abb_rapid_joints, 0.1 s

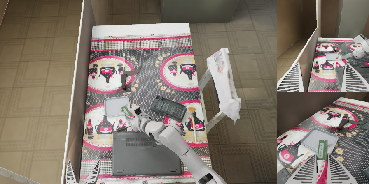R joints -30 -17 -36 -107 39 -67 -15, 580 67 65, 57 42 -71, 58 -81 -1, 29. L joints 141 -17 -6 -161 -1 0 -18, 289 256 234, 94 0 -35, 0 -100 2, 119. Camera 36 6 1309, 49 1 -87, -2 -100 -2
T_ROB_R: MoveAbsJ [-30.0,-16.5,-35.6,-106.7,38.8,-66.8,-15.1], vmax, fine, tool0;
T_ROB_R: g_MoveTo 28.6;
T_ROB_L: MoveAbsJ [140.8,-17.2,-5.7,-160.7,-0.7,-0.4,-18.3], vmax, fine, tool0;
T_ROB_L: g_MoveTo 119.2;

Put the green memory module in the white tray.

T_ROB_R: MoveAbsJ [-21.0,-15.8,-42.8,-93.6,38.0,-58.5,-9.4], vmax, fine, tool0;
T_ROB_R: g_MoveTo 24.2;
